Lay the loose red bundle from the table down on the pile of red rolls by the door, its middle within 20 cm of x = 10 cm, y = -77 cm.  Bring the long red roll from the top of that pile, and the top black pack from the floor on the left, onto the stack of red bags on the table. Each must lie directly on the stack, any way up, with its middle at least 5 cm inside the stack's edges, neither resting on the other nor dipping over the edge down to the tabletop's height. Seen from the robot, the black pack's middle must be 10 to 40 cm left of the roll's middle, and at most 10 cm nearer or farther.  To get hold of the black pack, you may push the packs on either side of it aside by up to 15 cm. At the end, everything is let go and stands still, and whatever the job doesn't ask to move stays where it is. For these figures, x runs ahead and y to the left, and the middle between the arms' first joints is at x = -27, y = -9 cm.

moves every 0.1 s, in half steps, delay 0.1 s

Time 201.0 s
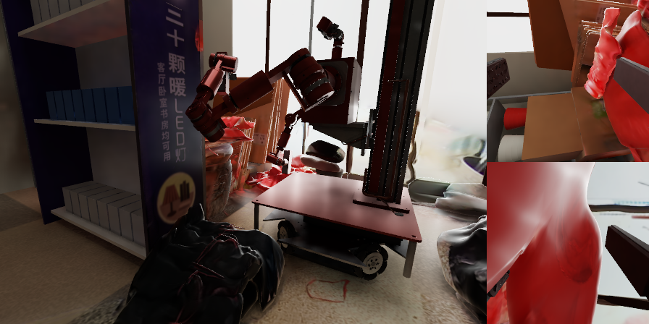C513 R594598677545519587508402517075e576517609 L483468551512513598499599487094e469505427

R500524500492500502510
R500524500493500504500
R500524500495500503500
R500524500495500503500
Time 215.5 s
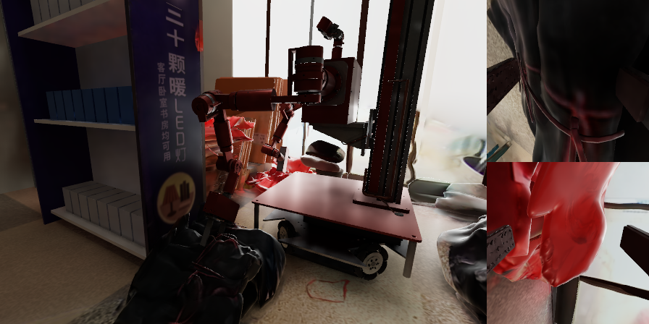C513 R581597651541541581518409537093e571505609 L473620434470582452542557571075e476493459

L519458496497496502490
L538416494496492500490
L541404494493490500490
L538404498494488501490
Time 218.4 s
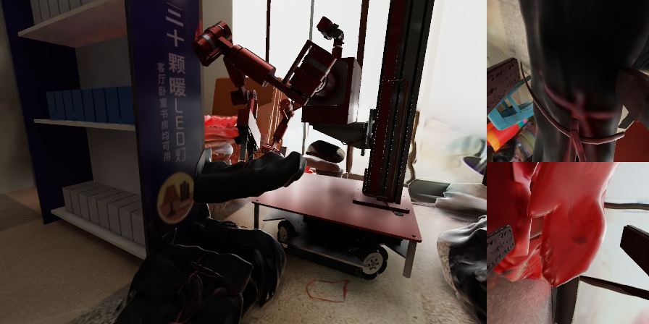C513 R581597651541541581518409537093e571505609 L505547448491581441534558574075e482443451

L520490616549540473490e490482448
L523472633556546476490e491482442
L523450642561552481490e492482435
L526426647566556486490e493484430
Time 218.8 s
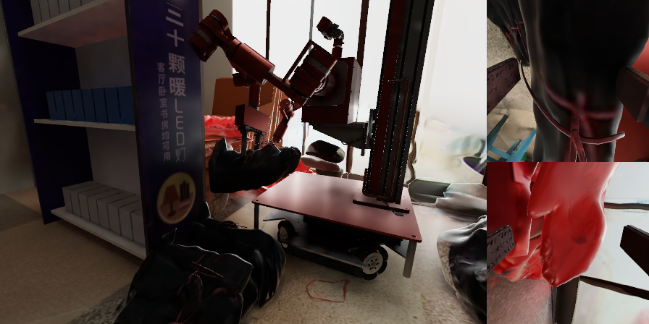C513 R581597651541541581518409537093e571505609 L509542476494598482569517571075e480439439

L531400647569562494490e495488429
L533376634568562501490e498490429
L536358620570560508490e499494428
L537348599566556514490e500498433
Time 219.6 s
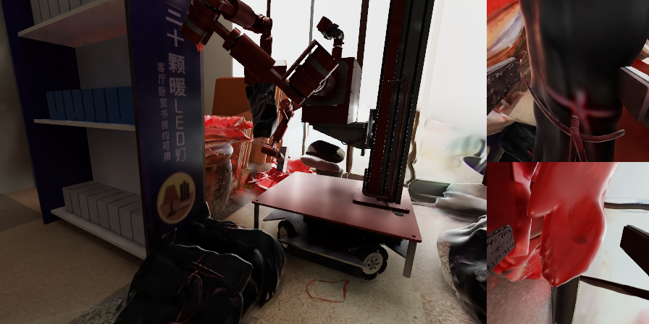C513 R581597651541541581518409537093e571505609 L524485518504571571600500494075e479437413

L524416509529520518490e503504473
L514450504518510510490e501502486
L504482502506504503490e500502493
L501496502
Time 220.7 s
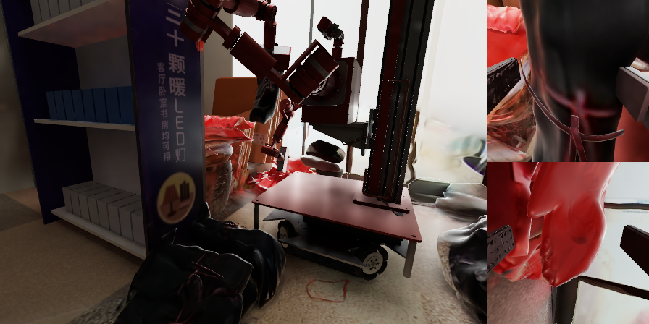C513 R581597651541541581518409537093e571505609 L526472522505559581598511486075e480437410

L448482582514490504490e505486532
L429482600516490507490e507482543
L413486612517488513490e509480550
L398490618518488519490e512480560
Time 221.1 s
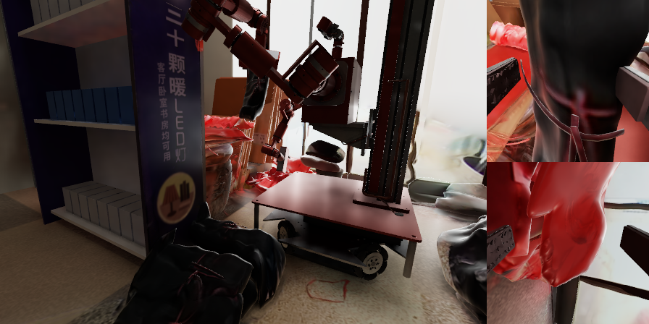C513 R581597651541541581518409537093e571505609 L510468543495549587598517496074e481434418

L391498618518492527490e514480566
L388510613514496536490e518482570
L389520603510500541490e521484576
L396528592507506547490e524488576
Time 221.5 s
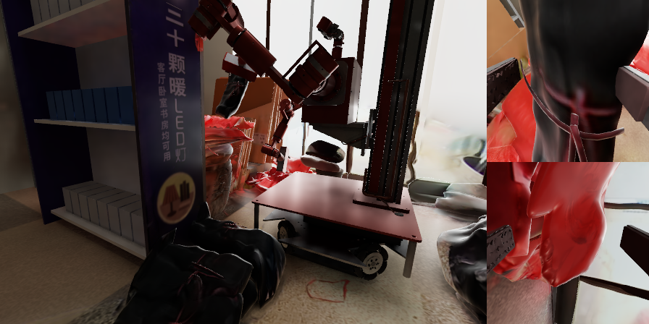C513 R581597651541541581518409537093e571505609 L486469568481535592591541503074e485430433

L406540577498512552490e527490577
L416554559489516555490e530494575
L428564543482522557490e531498572
L436572526476524554490e531502568
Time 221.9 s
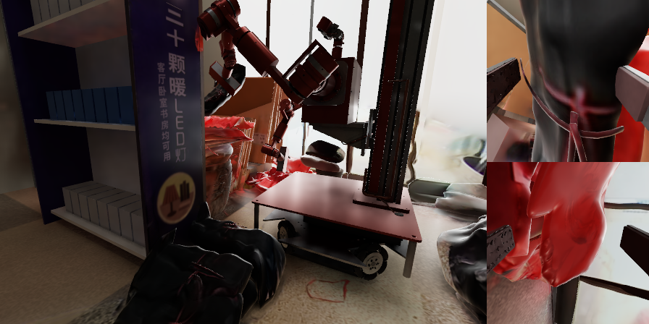C513 R581597651541541581518409537093e571505609 L467479581480532593566574489074e491429449

L442580509468524552490e530504563
L445578493465522546490e529506557
L448572482464520542490e527508549
L448558475466516534490e524508541
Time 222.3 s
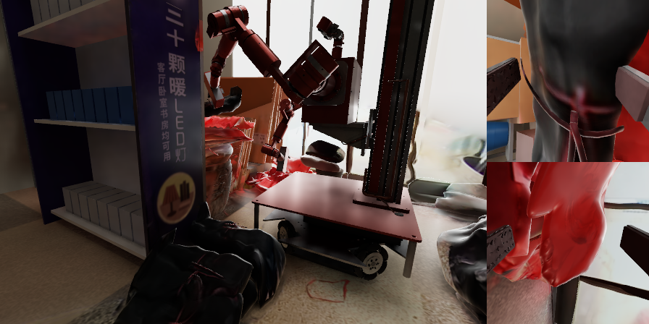C513 R581597651541541581518409537093e571505609 L455496581482548586533585459074e497430461

L456546473470512527490e520508534
L466534478477508520490e514506524
L480516486488504512490e508504514
L492506495e503500505
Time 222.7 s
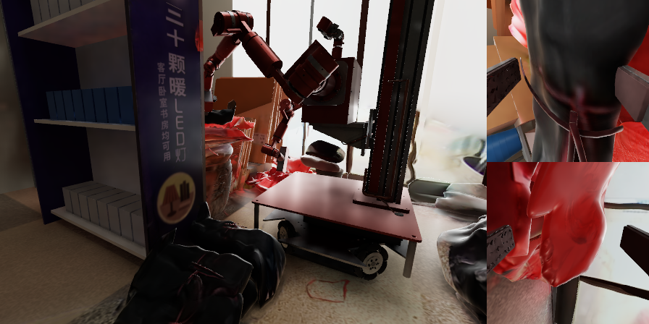C513 R581597651541541581518409537093e571505609 L448503576479558578517581444074e500431467

hold
hold
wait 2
L500510500
L500520500
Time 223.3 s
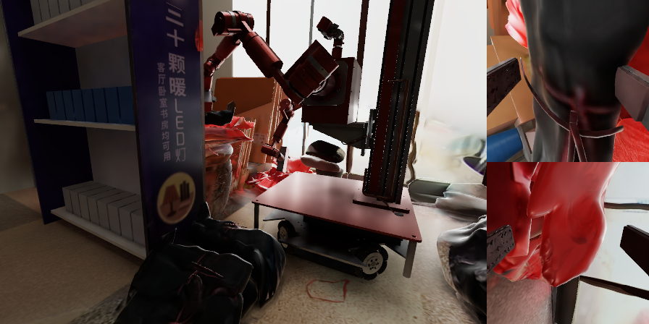C513 R581597651541541581518409537093e571505609 L448504576479559578517581444074e500431467

L500524500
L500522500e501508509
L500522500e501506509
L500522500
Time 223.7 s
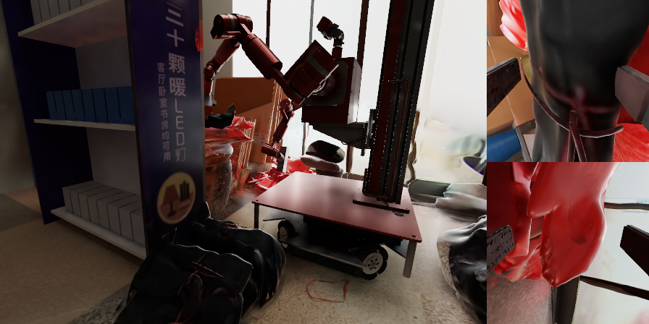C513 R581597651541541581518409537093e571505609 L448509576479559578516581443074e499433468

L500522500499498498490
L500524500
L500514500500500500521
L500504500500500500521
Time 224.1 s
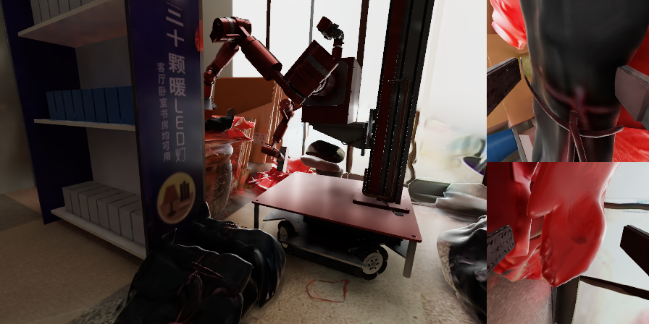C513 R581597651541541581518409537093e571505609 L448512577478559578517581444079e499435469

L502500499500500500514
hold
hold
hold
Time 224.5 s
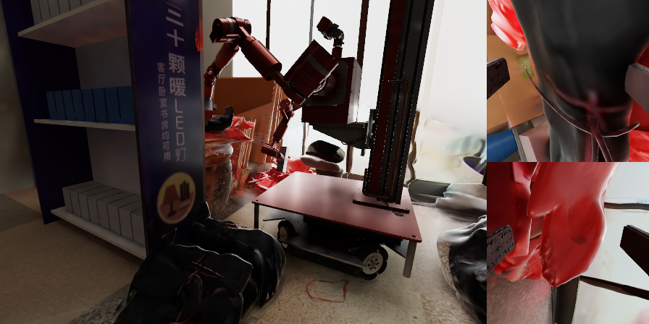C513 R581597651541541581518409537093e571505609 L448513576479559578517581443094e500433468

L514472469500492500500
L530444436497484499500
L539436435497474499500
L540430446498466501500e630422500
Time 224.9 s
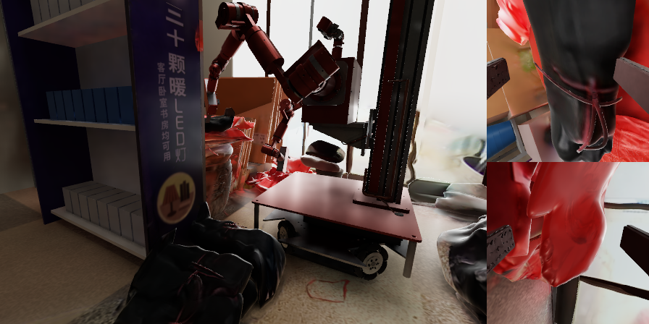C513 R581597651541541581518409537093e571505609 L452505568472560575523580445094e506425465

L524460470498480501500
L503488494
hold
hold
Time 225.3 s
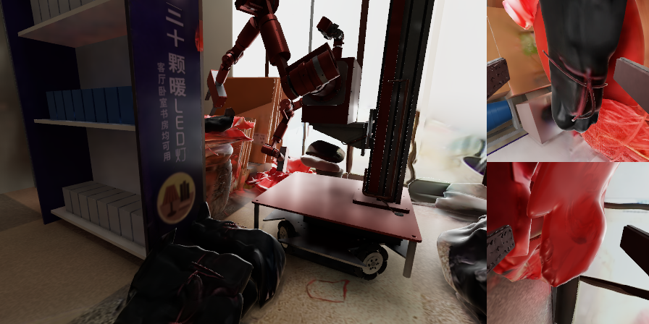C513 R581597651541541581518409537093e571505609 L456498563463560571530580448094e521416465

hold
hold
hold
hold
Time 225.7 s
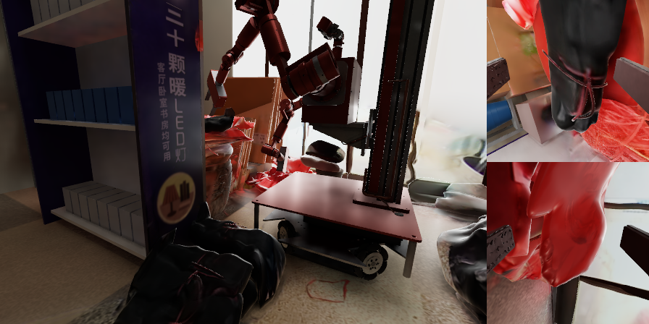C513 R581597651541541581518409537093e571505609 L456498563463560571530580448094e521416465

hold
hold
hold
hold
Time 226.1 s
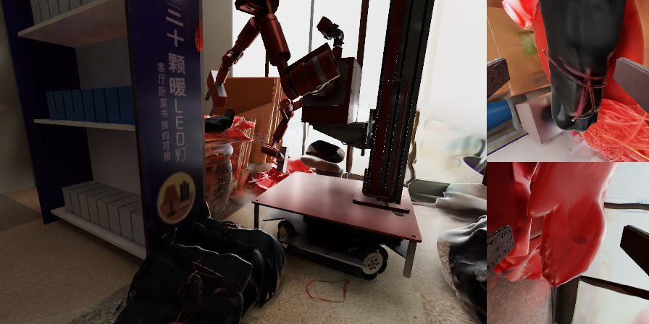C513 R581597651541541581518409537093e571505609 L456498563463560571530580448094e521416465

hold
hold
hold
hold
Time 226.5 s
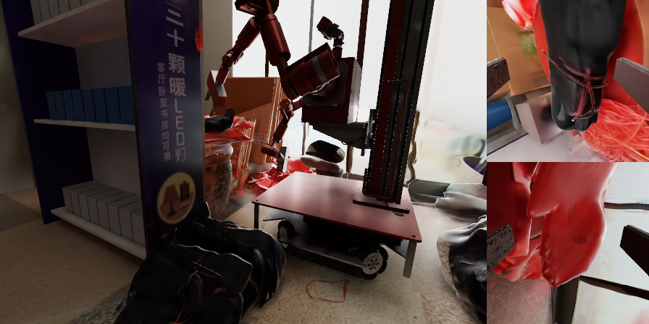C513 R581597651541541581518409537093e571505609 L456498563463560571530580447094e521416465

done
